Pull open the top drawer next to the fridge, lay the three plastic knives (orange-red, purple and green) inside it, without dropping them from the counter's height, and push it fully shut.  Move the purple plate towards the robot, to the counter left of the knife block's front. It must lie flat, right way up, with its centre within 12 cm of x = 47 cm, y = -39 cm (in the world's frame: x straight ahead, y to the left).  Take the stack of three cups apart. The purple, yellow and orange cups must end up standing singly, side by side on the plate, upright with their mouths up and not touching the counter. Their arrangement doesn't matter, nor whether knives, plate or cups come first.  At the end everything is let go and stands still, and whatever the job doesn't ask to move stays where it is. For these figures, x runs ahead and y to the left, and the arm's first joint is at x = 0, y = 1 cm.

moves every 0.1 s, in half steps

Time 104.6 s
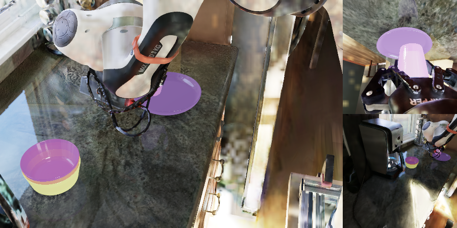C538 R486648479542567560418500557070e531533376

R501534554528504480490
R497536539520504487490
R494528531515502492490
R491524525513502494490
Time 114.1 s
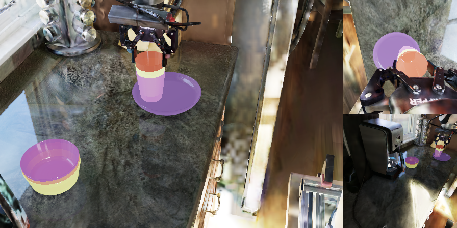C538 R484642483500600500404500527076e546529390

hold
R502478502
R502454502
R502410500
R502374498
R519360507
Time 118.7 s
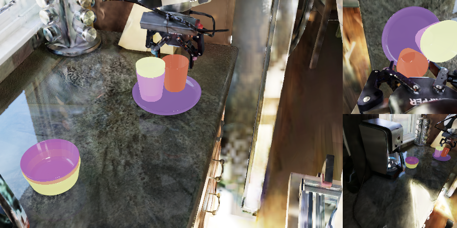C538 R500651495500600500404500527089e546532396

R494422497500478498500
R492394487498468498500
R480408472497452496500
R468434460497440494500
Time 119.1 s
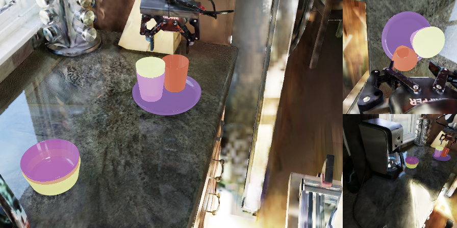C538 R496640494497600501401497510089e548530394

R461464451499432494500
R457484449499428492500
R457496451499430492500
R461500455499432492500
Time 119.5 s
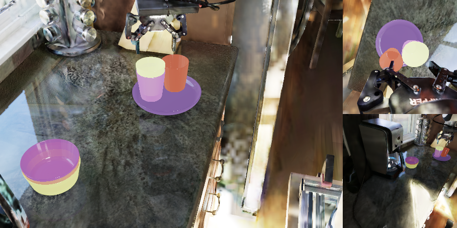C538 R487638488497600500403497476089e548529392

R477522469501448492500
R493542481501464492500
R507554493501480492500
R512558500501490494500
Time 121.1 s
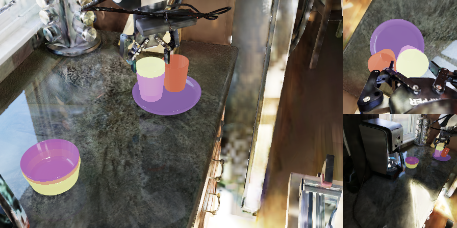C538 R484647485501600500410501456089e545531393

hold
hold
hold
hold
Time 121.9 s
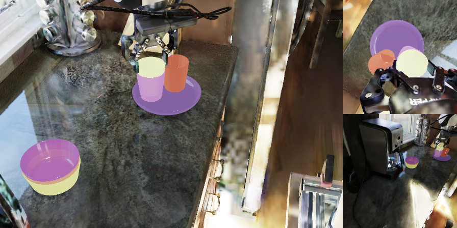C538 R485646484501600500410501457077e545531393

R500502502500500500460
R500502502500500500460
R500502502500500500460
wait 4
R498480500
R498458500
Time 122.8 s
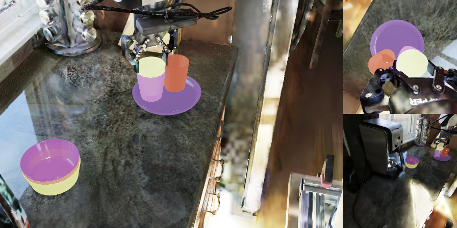C538 R485646484501600500410501457076e546530393

R498416500
R500378500
R515358490498496498490
R528352484496492499490
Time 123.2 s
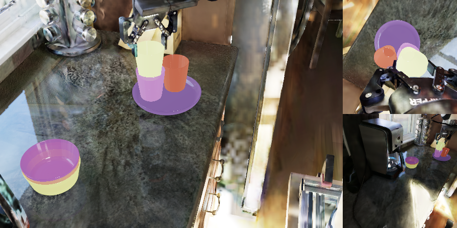C538 R484632485500600502410500456076e550527390

R570390464496478499490
R604430447496464499490
R609492442496460499490
R603538439496462499490
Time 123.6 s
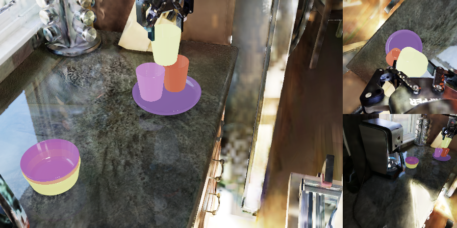C538 R496622481501600501417501444076e559522384

R566576452496474501490
R532598469498482500490
R512604484500490500490
R499602494500492502490
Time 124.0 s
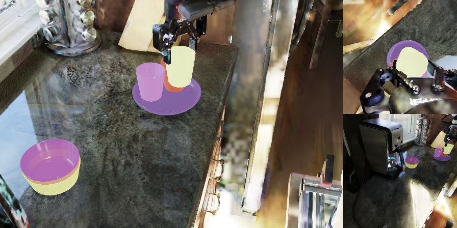C538 R503635476501600500421501438076e562521383

R494582501
R488564502
R486548502
R486538502
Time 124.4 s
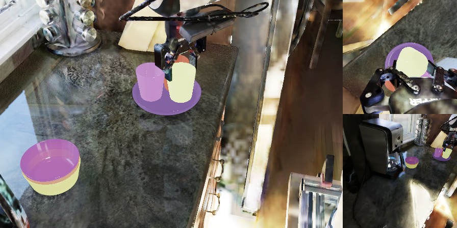C538 R504646476502600501422502437076e558523386

R486534502
R488532504
R488522504
R488514504
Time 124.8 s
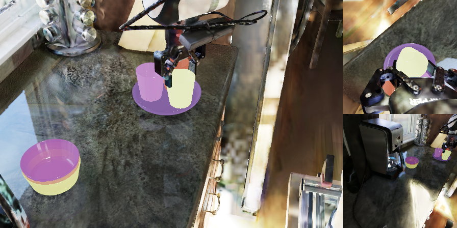C538 R504650476502600501422502437076e556524387

R488506504
R488502502
R490500503
R494500503
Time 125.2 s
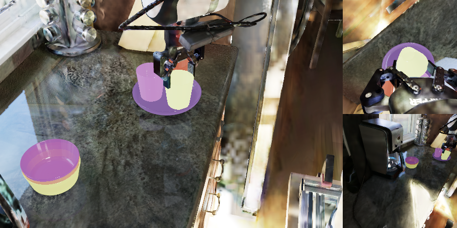C538 R503651475500600500423500437076e556524387

R497500505
R497500505
R499500504
R499500504
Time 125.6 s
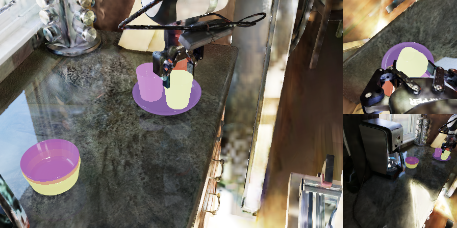C538 R502651476500600500423500436076e555524387

hold
hold
hold
hold
hold
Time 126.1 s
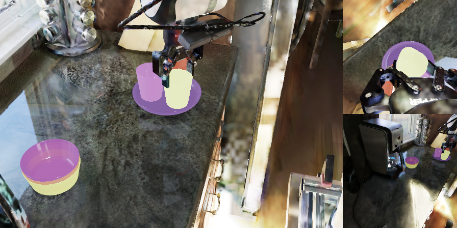C538 R502651476500600500423500436076e555525388

R502500498498502498514
R502500498498502498513
R502500498498502498513
R502500498498502498506
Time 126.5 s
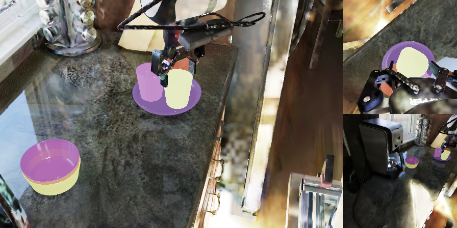C538 R502651476500600500423500436089e555525388

hold
hold
hold
hold
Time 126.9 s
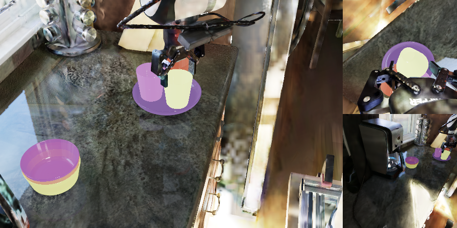C538 R502651476501600499423500437089e555525388

hold
hold
hold
R500474500
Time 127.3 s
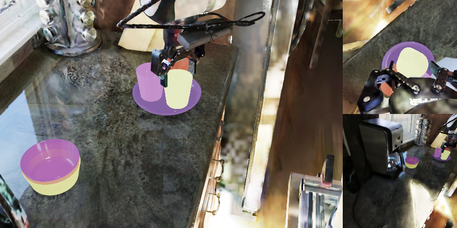C538 R502651476501600499422500437089e555525388

R500450500
R497410496
R497376490
R489360477
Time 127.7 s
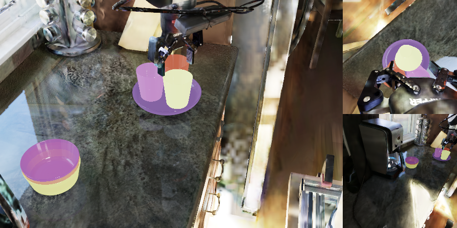C538 R500640476500600498422499438089e558523386

R481358466
R483388466
R486418470506498497500
R498456482506498497500
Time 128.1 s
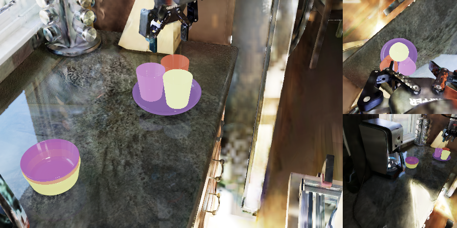C538 R496624472499600498422498438089e564520380

R505480491503498495500
R510494497503498495500
R512498500503498495500
R510498501503498495500
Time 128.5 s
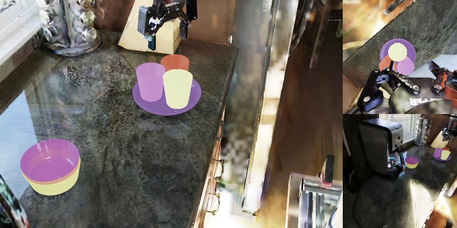C538 R496622471499600498422498438089e565520379

R510498501505498495500
R508498501
R506498499
R504498497
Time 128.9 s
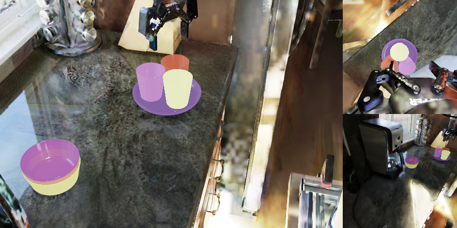C538 R496622472501600500422501437089e565520379

R504498497
R504498497
R504500497
hold
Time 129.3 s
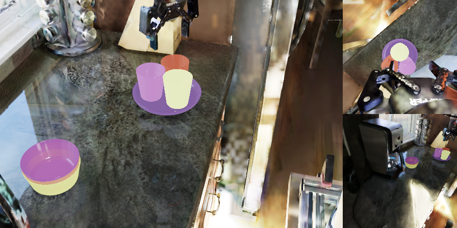C538 R497622471501600500422501437089e565520379

hold
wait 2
R496502503
R496502503
R496502503
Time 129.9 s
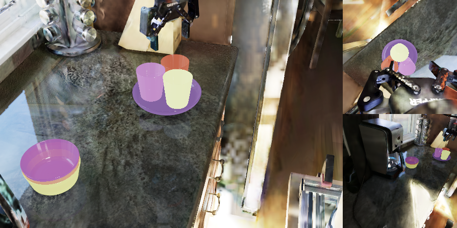C538 R497622471501600500422501437089e566519379

R498502502
hold
hold
hold
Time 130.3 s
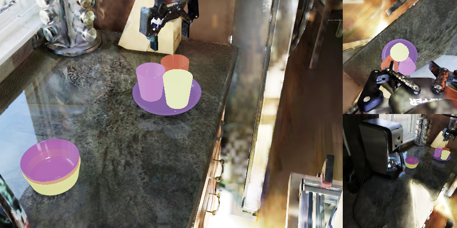C538 R497622471501600500422501437089e566519379

hold
hold
hold
hold
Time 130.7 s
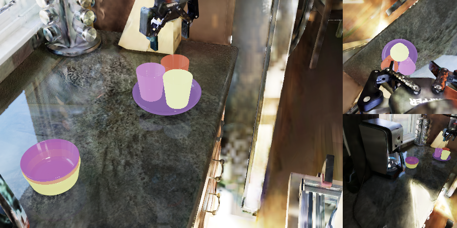C538 R497622471501600500422501437089e566519379

hold
hold
hold
hold
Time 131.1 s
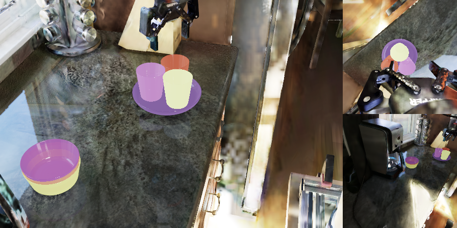C538 R497622471501600500422501437089e566519379

hold
hold
hold
hold
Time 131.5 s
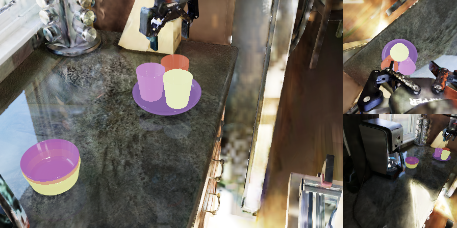C538 R497622471501600500422501437089e566519379

done
